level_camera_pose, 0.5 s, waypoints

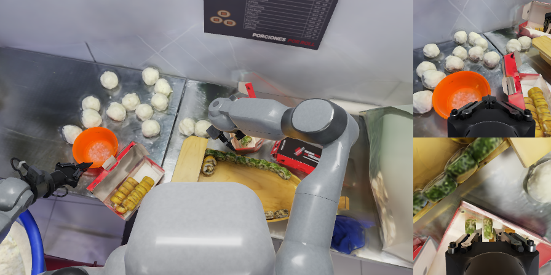R 114 1212 592, 23 94 24, -64 -3 77, 23. L -391 1107 431, 46 64 61, 80 0 -60, 0. Camera 1253, -1 90 43, 100 1 0
R529803398523594524436497577023 L402777358546564561580500440000

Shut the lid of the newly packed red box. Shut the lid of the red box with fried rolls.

R528796397523594524436497577024
